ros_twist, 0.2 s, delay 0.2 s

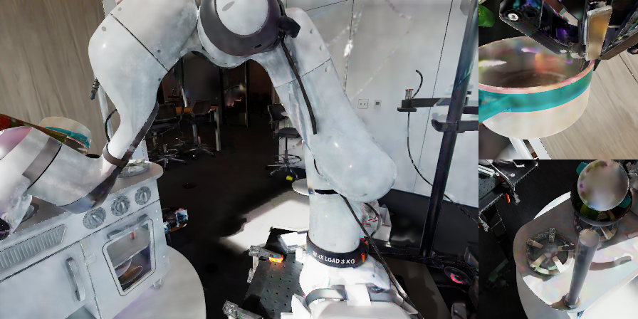R 720 150 171, 71 -66 22, 49 70 52, 6. Camera 26 512 274, 35 -89 -30, -94 -35 -4

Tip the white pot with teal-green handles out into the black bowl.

twist: {linear: {x: -0.004, y: -0.063, z: 0.103}, angular: {x: 0.67, y: -0.22, z: -0.19}}
gripper: {position: 0.000}
